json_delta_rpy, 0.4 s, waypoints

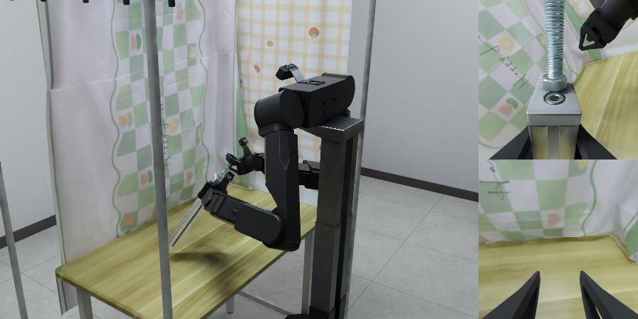R 364 -64 263, 92 -13 -36, -12 -99 3, 43. L 286 180 273, 66 -75 -3, -62 -53 -58, 30. Camera -742 1464 979, 54 -77 -34, -82 -58 0

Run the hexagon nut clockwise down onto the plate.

{"right": {"position": {"x": 32.6, "y": -40.7, "z": -9.9}, "rotation": {"roll": 0.2, "pitch": -0.4, "yaw": -9.1}, "grip": 0.44}, "left": {"position": {"x": 5.1, "y": -1.5, "z": 10.0}, "rotation": {"roll": 4.6, "pitch": -8.3, "yaw": 1.9}, "grip": 0.00}}
